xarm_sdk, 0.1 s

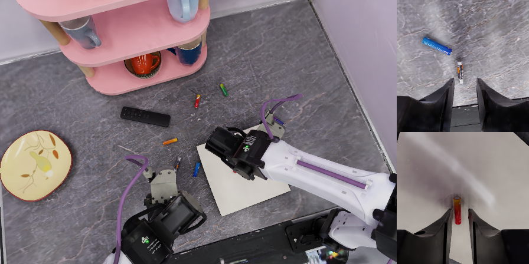R 229 -139 33, 20 -28 -94, -79 -61 2, 20. L 143 87 52, 33 -8 -94, -16 -99 2, 29. Camera 155 13 746, 27 -8 -96, -26 -97 1
right.set_servo_cartesian([229.3, -139.4, 32.9, 178.9, -20.2, -51.8])
right.set_gripper_position(203)
left.set_servo_cartesian([143.1, 87.4, 52.4, 178.5, -20.0, -8.9])
left.set_gripper_position(289)

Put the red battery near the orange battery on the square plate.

right.set_servo_cartesian([259.1, -129.7, 76.7, 181.5, -21.3, -48.4])
right.set_gripper_position(201)
left.set_servo_cartesian([141.1, 91.5, 25.8, 179.1, -19.8, -5.8])
left.set_gripper_position(299)
